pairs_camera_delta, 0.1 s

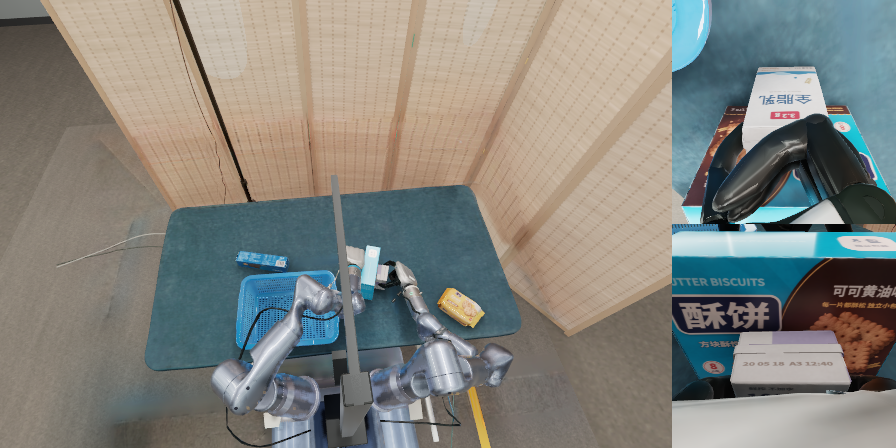R 178 206 1335, -88 10 46, 20 -81 55, 61, tips -22 88 124, -34 138 136, -35 78 86, -47 79 69, -62 78 62. L 71 172 1320, 26 58 77, 20 -82 54, 61, tips 23 88 123, 39 138 134, 37 79 83, 48 81 66, 63 81 57. Camera 1277, -1 -56 -83

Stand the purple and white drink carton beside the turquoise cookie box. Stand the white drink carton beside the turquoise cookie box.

R: position x=-1 y=+0 z=+0 rotation rx=+0.0 ry=-0.2 rz=+0.2 grip=-39 thumb thumb_x=+0 thumb_y=+0 thumb_z=+0 index index_x=+0 index_y=+0 index_z=+0 | L: position x=+0 y=+0 z=+0 grip=-40 thumb thumb_x=+0 thumb_y=+0 thumb_z=+0 index index_x=+0 index_y=+0 index_z=+0
